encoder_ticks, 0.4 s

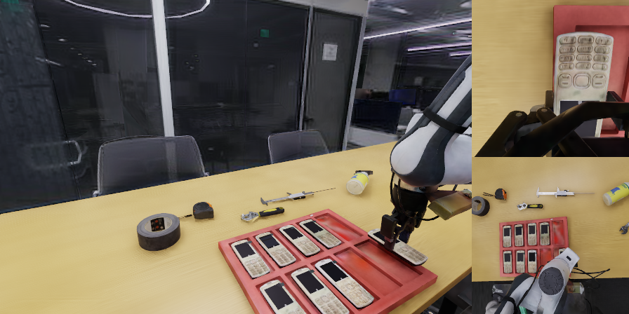R joints 5 -2 -30 -161 -3 163 -22, 346 -148 64, 1 0 -100, 0 100 0, 55. Camera 67 458 473, 86 -40 -31, -42 -91 0
2109,2030,1711,211,2013,3899,1803,55

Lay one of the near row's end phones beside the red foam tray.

2037,2162,1693,323,2230,3884,1510,43
